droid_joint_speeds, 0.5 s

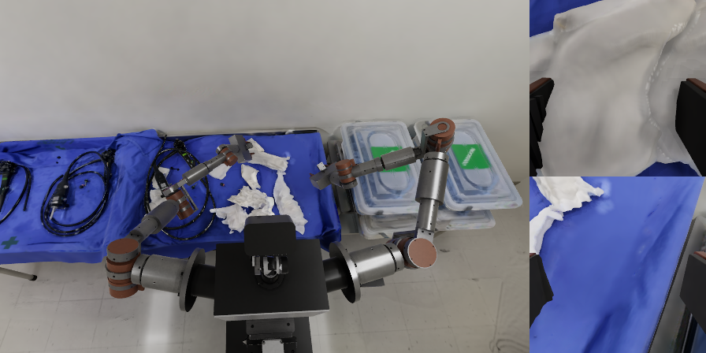R joints 15 57 -28 -118 47 64 83, 470 -267 197, 63 18 -76, 45 -88 17, 71. L joints -138 -92 144 -42 -31 35 25, 729 61 37, 51 -45 -73, -86 -34 -39, 58. Camera -174 22 1321, 49 -3 -87, -5 -100 0

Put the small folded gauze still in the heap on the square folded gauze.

[0.00, 0.00, 0.00, 0.00, 0.00, 0.00, 0.00, 0.00, 0.01, 0.19, 0.02, -0.55, 0.08, 0.37, -0.23, 0.22]
